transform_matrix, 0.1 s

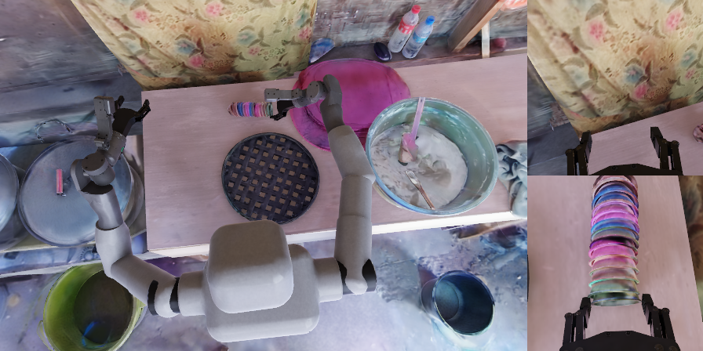R 648 -109 32, 25 60 -76, 96 -5 28, 62. L 570 332 300, 94 -24 -25, -25 -97 -3, 72. Camera 33 -23 1135, 29 -2 -96, -10 -99 -1
right matrix: -0.131 0.960 0.249 0.648 0.801 -0.046 0.598 -0.109 0.585 0.277 -0.762 0.032; gripper: 0.062
left matrix: 0.238 -0.254 0.938 0.570 -0.088 -0.967 -0.240 0.332 0.967 -0.025 -0.252 0.300; gripper: 0.072

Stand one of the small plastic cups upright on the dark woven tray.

right matrix: -0.126 0.962 0.244 0.647 0.801 -0.046 0.597 -0.111 0.585 0.270 -0.765 0.031; gripper: 0.055
